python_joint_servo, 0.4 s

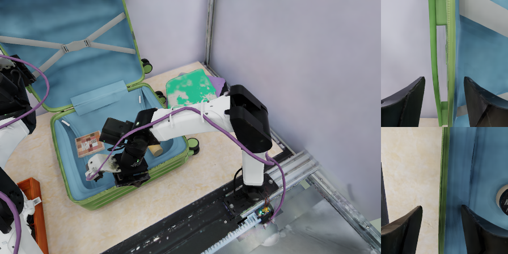R joints 54 102 80 -44 -18 -34, 211 34 120, -3 50 -87, 100 3 -2, 52. L joints -8 123 102 35 -9 2, 661 238 331, 98 2 21, 2 -100 0, 50. Camera -114 3 753, 52 -29 -80, -49 -87 0
right.servo_j([0.936, 1.776, 1.393, -0.762, -0.306, -0.597])
right.gripper.move(0.052)
left.servo_j([-0.148, 2.151, 1.776, 0.602, -0.162, 0.038])
left.gripper.move(0.050)

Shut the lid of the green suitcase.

right.servo_j([0.935, 1.791, 1.371, -0.727, -0.278, -0.589])
right.gripper.move(0.000)
left.servo_j([-0.147, 2.152, 1.787, 0.573, -0.156, 0.037])
left.gripper.move(0.000)
